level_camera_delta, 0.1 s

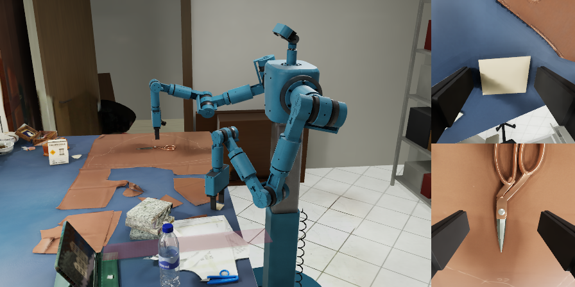R -339 772 2257, 0 100 0, 18 0 -98, 71. L 8 840 1560, 0 100 0, 46 0 89, 64. Camera 858, 0 34 94, 100 0 0

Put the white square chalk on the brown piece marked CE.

R500500500500500500501 L500505500500500500499
